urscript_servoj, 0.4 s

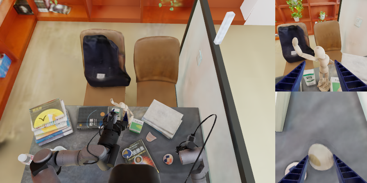R joints -1 -29 -2 -122 -22 97 -57, 299 -342 58, 29 -12 -95, -36 -93 0, 56. L joints -48 49 -56 -138 -10 83 16, 465 63 322, 94 -22 -27, -22 -97 0, 68. Camera 80 -27 1278, 47 -1 -88, 1 -100 1
servoj([-0.0136, -0.5033, -0.0367, -2.1274, -0.3875, 1.6862, -1.0011]) # right
rq_move(116) # right
servoj([-0.8428, 0.8472, -0.9689, -2.4035, -0.1672, 1.4471, 0.2811]) # left
rq_move(86) # left

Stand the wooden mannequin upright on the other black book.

rq_move(146) # right
servoj([-0.8531, 0.8352, -0.9661, -2.3554, -0.1607, 1.4148, 0.2801]) # left
rq_move(112) # left
